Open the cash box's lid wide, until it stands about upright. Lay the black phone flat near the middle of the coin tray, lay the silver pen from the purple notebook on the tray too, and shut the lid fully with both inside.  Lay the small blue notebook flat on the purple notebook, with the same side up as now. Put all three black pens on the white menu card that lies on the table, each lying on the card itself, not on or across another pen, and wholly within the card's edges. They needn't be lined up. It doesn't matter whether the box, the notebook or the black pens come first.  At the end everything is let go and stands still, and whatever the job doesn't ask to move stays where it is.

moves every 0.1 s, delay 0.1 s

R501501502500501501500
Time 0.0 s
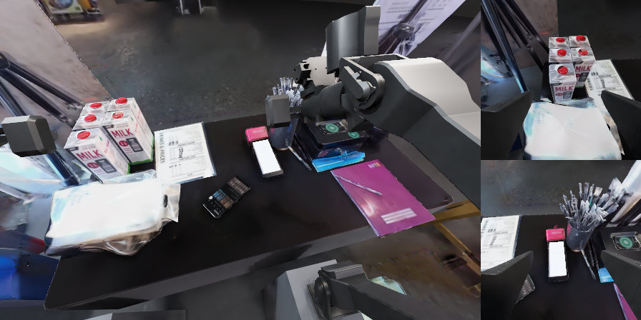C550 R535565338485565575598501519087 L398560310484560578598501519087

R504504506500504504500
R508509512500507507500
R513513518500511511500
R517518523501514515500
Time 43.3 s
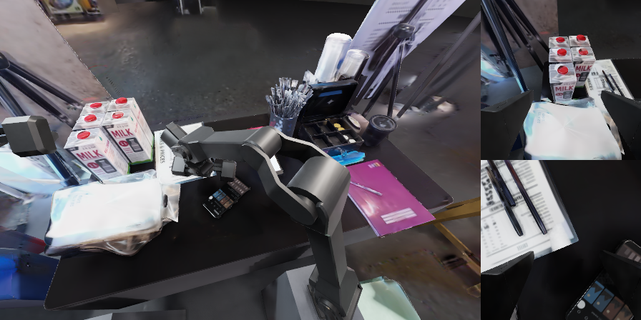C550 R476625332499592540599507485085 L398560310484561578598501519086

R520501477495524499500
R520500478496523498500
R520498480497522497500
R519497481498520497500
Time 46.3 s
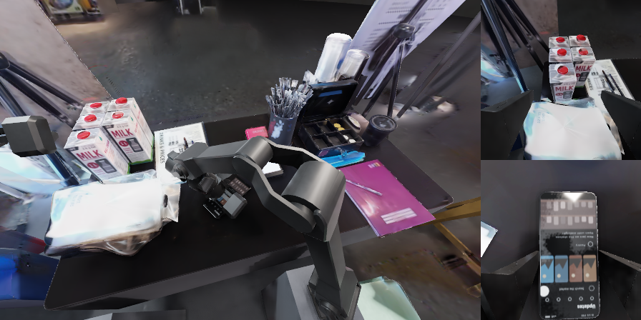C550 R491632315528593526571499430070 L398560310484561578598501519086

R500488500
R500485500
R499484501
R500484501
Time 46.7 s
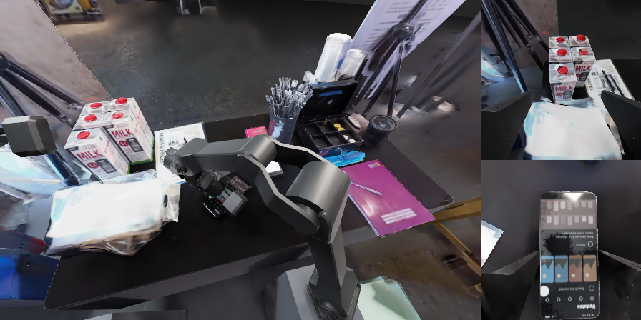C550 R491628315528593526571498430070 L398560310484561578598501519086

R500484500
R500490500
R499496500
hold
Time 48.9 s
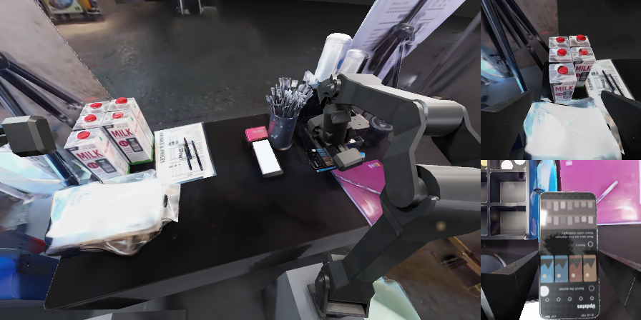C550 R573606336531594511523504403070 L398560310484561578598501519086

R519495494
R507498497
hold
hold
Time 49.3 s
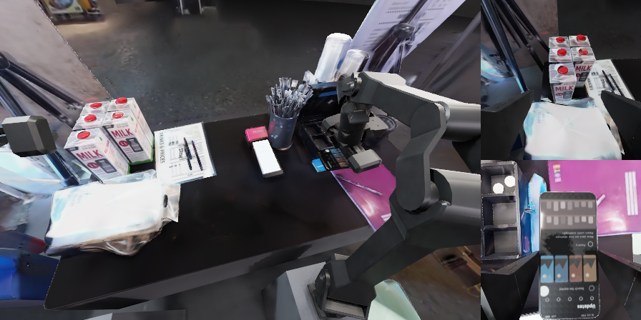C550 R582604333532594510518505402070 L398560310484561578598501519086

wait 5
R501500503
R503498513501499500490
R506498524501497500490
R508498534501496500490
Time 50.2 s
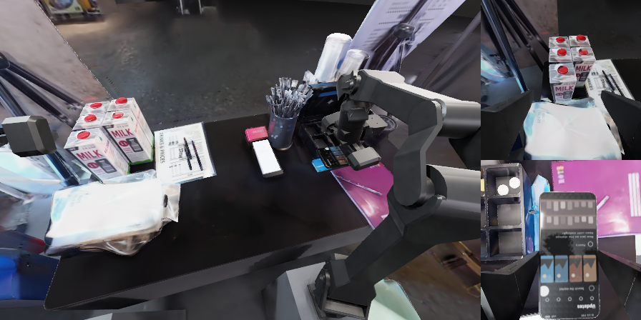C550 R583603337532594512519505402070 L398560310484561578598501519086

R510499541501495500490
R513501545501495499490
R514505547501495499490
R514508546501495499490
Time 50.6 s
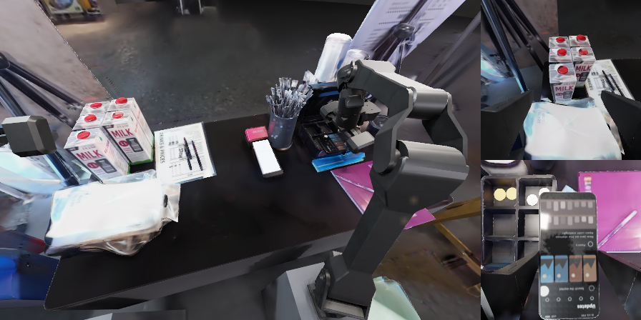C550 R587604353531594515526507404070 L398560310484561578598501519086

R513511542500495499490
R512512537501495499490
R511511530501495499490
R509510522500496499490
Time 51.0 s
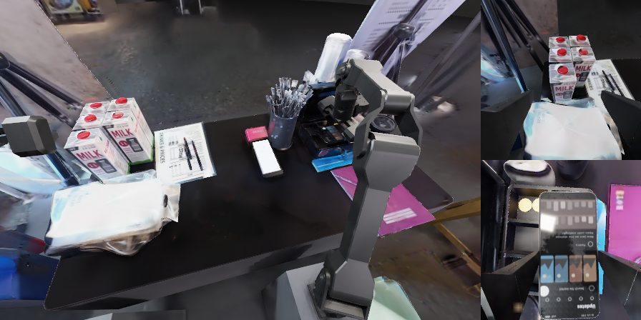C550 R592609369531593518533507406070 L398560310484561578598501519086

R505506513
R501502505
hold
hold
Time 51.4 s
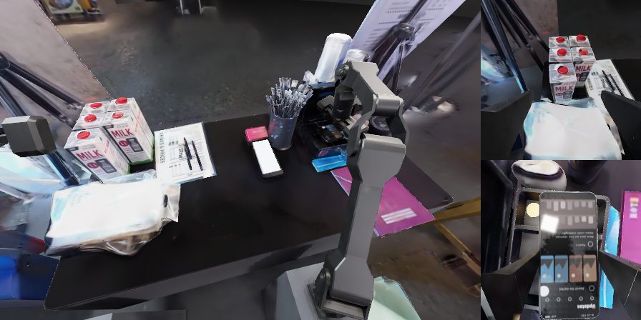C550 R594612374531593519536507407070 L398560310484561578598501519086

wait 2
R499503505502500501490
R496507509503500501490
R495510512503500501490
R495509511503500501490
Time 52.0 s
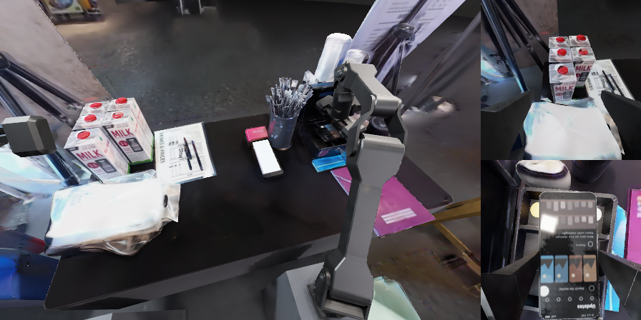C550 R593613376531593521536509407070 L398560310484561578598501519086

R497506507
R499508504
R499509502499500500490
R499507501
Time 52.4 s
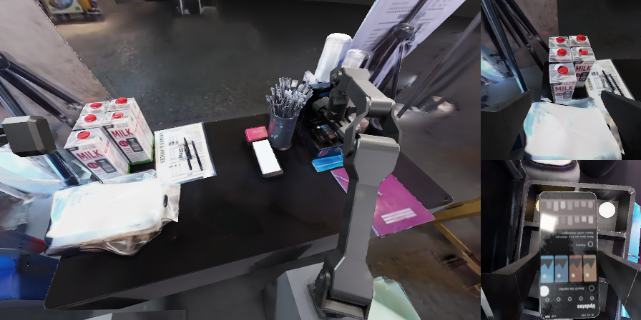C550 R592616379530592523536512407070 L398560310484561578598501519086

R500504501499500500514
R500504500499500500514
R500505499499500501511
R500502499
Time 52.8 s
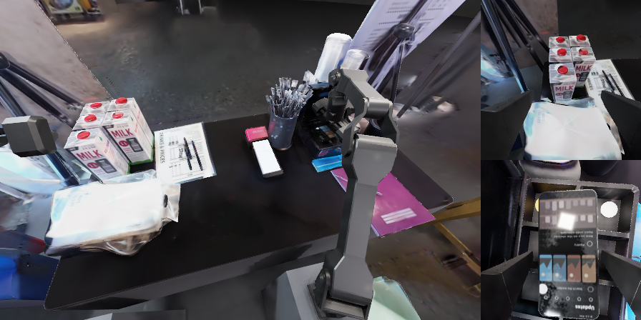C550 R592617379530593522536511407084 L398560310484561578598501519086

hold
hold
hold
R500495499501500500500
R501489498502500501500
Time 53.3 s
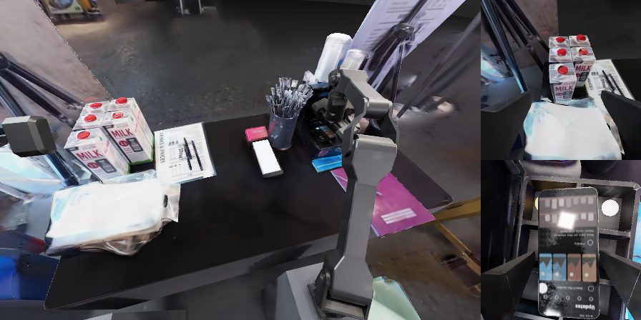C550 R592617379530593522536511407082 L398560310484561578598501519086

R501484498503500501500
R501488499
R501490497
R501489494
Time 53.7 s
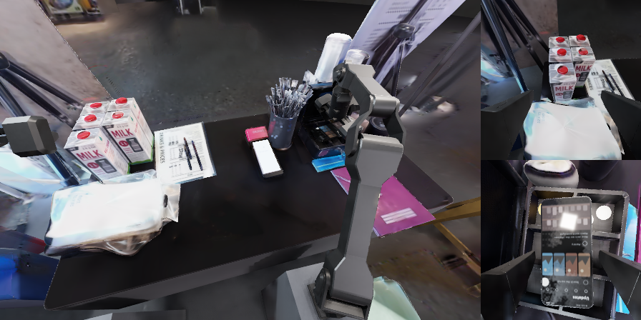C550 R592613378529592525535514407082 L398560310484561578598501519086

R501487493
R501491495
R500497498
hold
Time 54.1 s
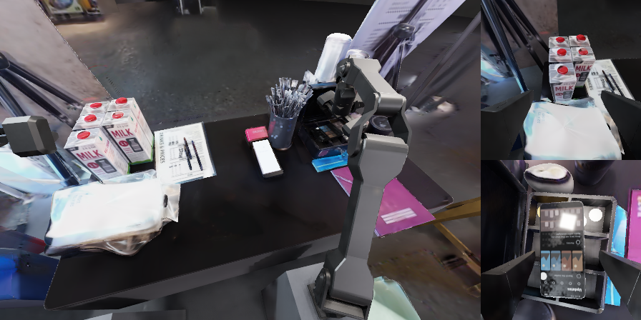C550 R593609376529592525535514407082 L398560310484561578598501519086

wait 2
R503501497501502501500
R508504487500507503500
R514511473498514506500
R520515459496520508500
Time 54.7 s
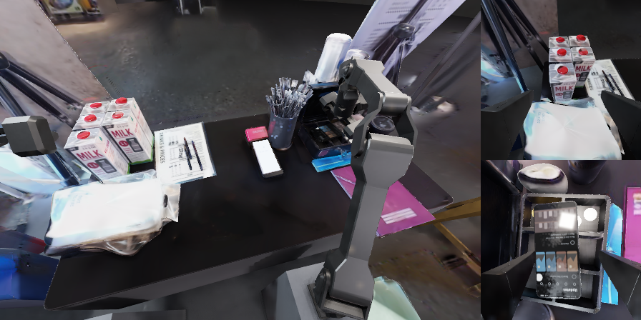C550 R594609373528593523529514405082 L398560310484561578598501519086

R521518448496525510500
R518519440495529511500
R514520435495530510500
R509520434495530510500
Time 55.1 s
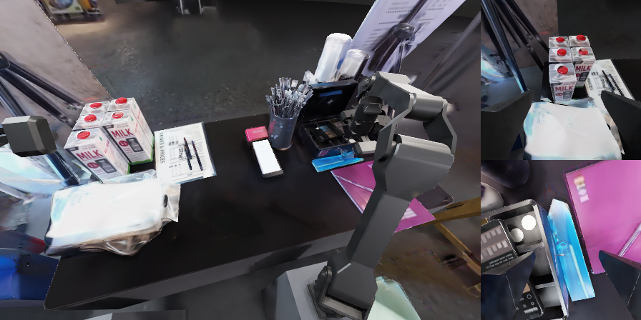C550 R602616351522597507492509401082 L398560310484561578598501519086

R504518438495528509500
R500516446496525507500
R498512458497519505500
R497507474498512503500
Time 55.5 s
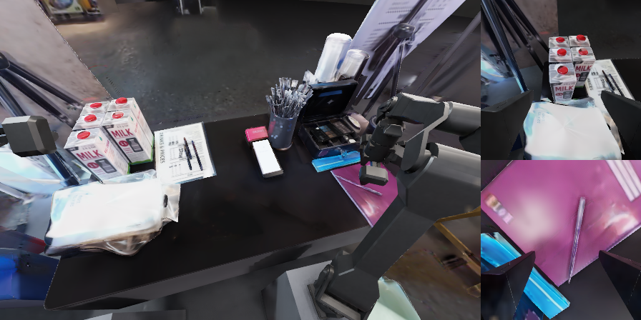C550 R603622327512599494455500411082 L398560310484561578598501519086

R498503490499505502500
R499501498
hold
hold
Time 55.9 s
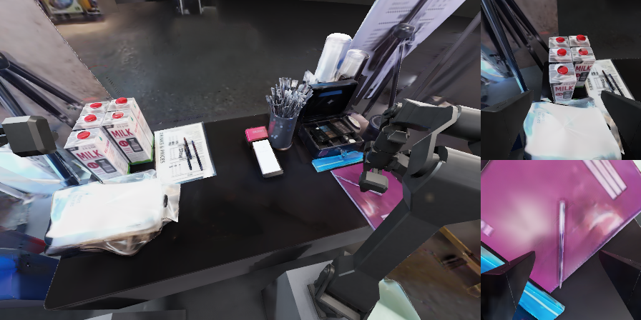C550 R602622323509599493449498414082 L398560310484561578598501519086

hold
R500506502500501500495
R499510506500502500495
R498514507500502500490
R499512505500502500490
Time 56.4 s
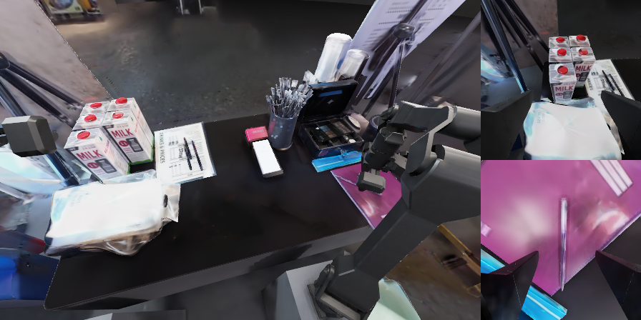C550 R602625324509599492448498415074 L398560310484561578598501519086

R500511502500501500490
R500510500500500500490
R499509500500500500490
R500509500499500500490
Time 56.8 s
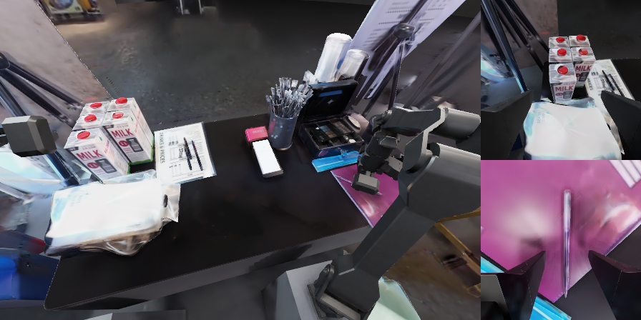C550 R602629325509599493447499415050 L398560310484561578598501519086

R500506500499500500490
R500503499500500500490
R500500500500500500490
R499500500500500500490
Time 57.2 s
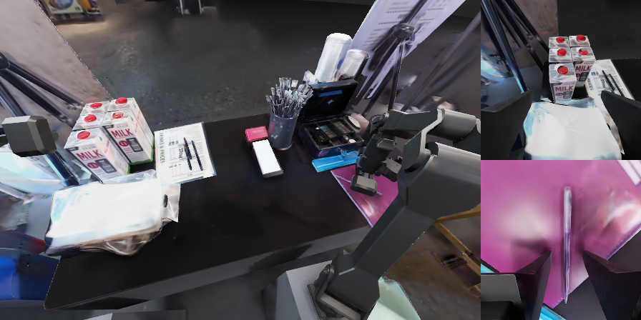C550 R602631325510599492447498415035 L398560310484561578598501519086

R500500500500500500490
R500502499500500500491
R500500500500500500490
R500500500500500500495
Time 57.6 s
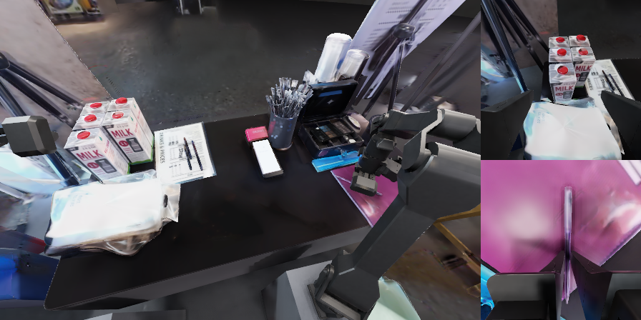C550 R602631325510599492447499415010 L398560310484561578598501519086

R500500500500500500494
R500500501500500500495
R500500501500500500495
R500500500500500500495
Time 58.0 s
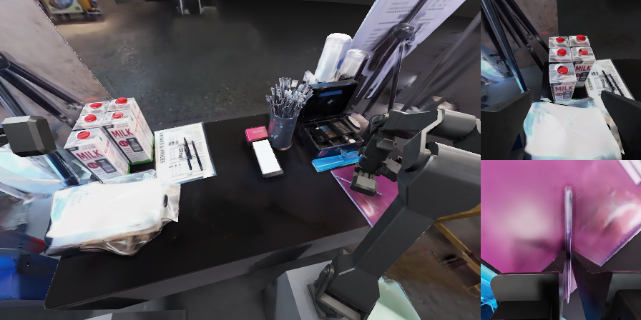C550 R602631325510599492447498415005 L398560310484561578598501519086

R500500499500500500495
R500494500500500500505
R500488500
R500484501
R500489500
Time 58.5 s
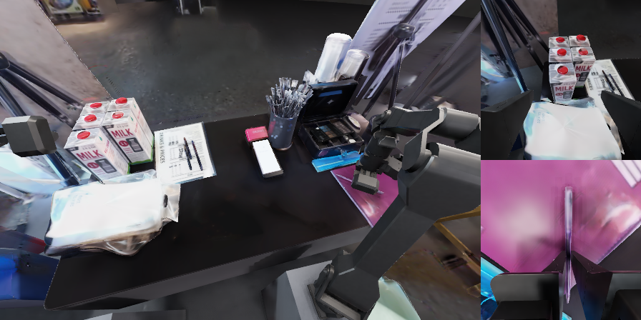C550 R602628325509599492447498415005 L398560310484561578598501519086

R501489501
R500487500
R500484501
R500489500
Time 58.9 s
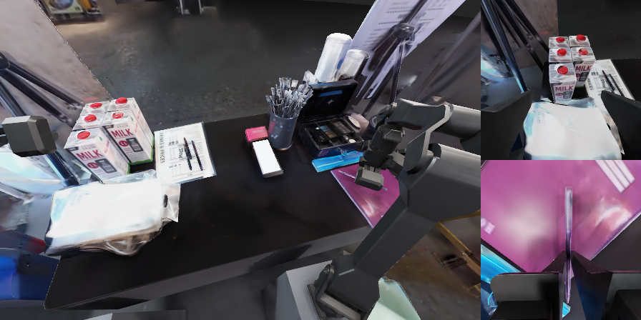C550 R602623326509599492447498415005 L398560310484561578598501519086

R501495500
hold
hold
hold
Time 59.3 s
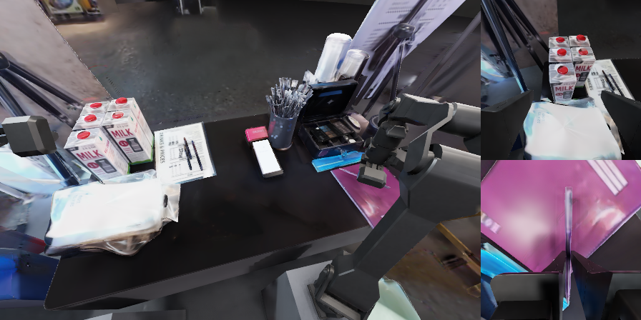C550 R602621326510599492447498415005 L398560310484561578598501519086

hold
R499500504501497500500
R499496517503491500500
R498492533505482501500
R496487547507473500500
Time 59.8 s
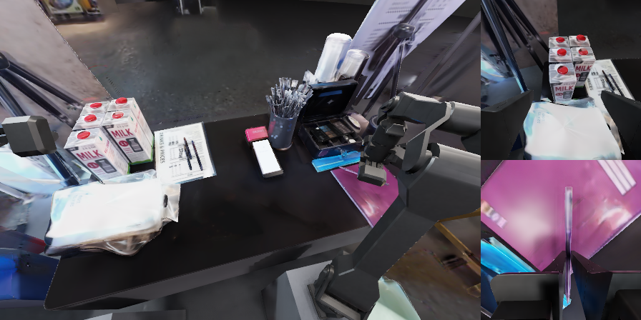C550 R602620330510599495454501411005 L398560310484561578598501519087

R493486554508468500500
R489485556509466499500
R487485553509467498500
R487486546508470497500
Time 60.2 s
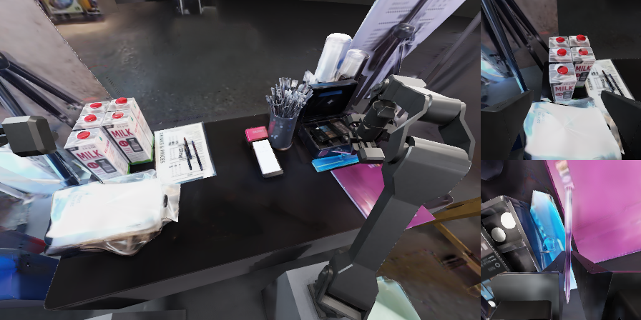C550 R600616349508599509490510401005 L398560310484561578598501519087

R488489536506476497500
R492493522504485498500
R496497509502494499500
hold
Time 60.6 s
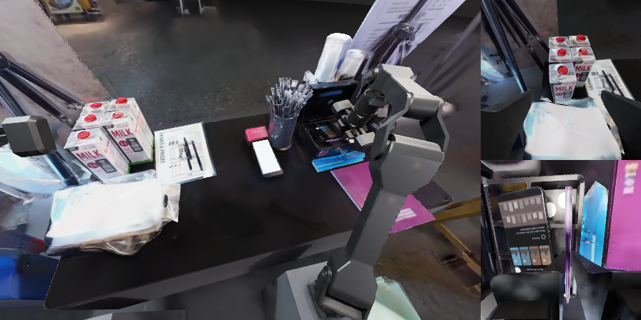C550 R595612364505598521525519405005 L398560310484561578598501519087

hold
hold
hold
R499506502
R499511504500499500500
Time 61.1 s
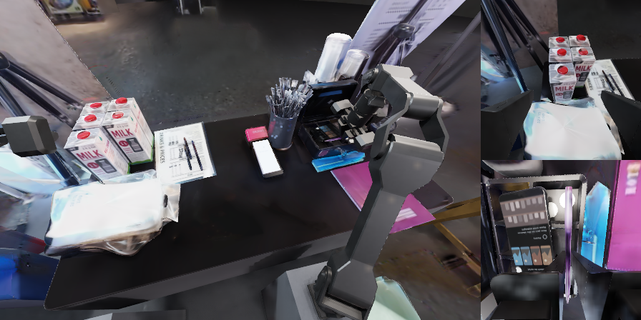C550 R595612364505597522525520405005 L398560310484561578598501519087

R497513504
R498510503
R499508502
R500507501
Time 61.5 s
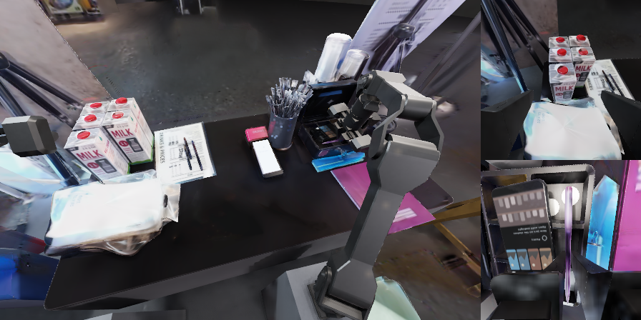C550 R594616365505597522526520405005 L398560310484561578598501519087

R500505500500499500514
R500502500500499500508
hold
R500500500500500500494
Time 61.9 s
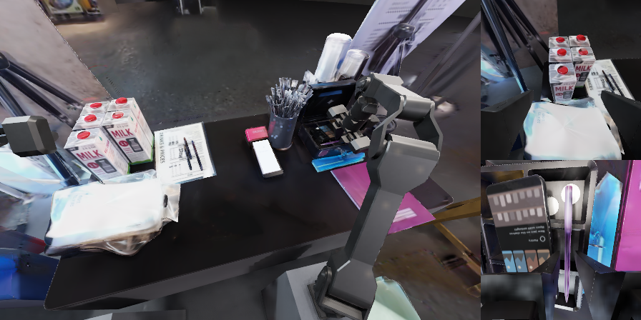C550 R594618365505597522526520406013 L398560310484561578598501519087

hold
hold
hold
hold
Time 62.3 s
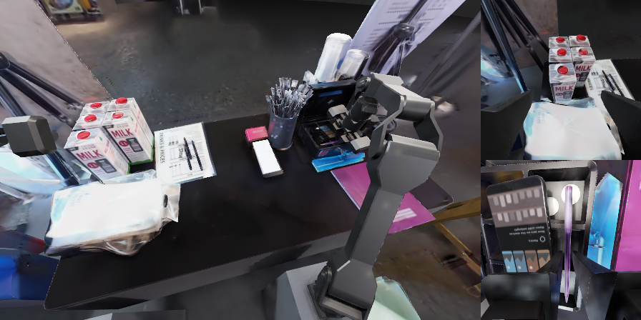C550 R594618365505597522526520406012 L398560310484561578598501519087

R500494500
R500488500
R500484500
R500489500
R500490500500500500521
